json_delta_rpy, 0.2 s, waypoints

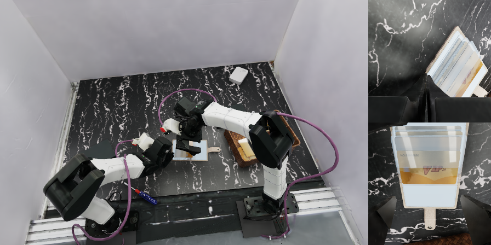R 272 -31 66, 0 32 -95, 99 -12 -4, 90. L 252 67 18, 63 -19 -76, 49 -67 57, 0. Camera -143 26 891, 54 -4 -84, -10 -99 -2

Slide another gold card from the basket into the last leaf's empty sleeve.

{"right": {"position": {"x": 0.1, "y": 0.4, "z": 1.5}, "rotation": {"roll": 0.1, "pitch": -0.2, "yaw": -0.1}, "grip": 1.00}, "left": {"position": {"x": -2.6, "y": 5.0, "z": -7.8}, "rotation": {"roll": 1.6, "pitch": 1.4, "yaw": 0.0}}}
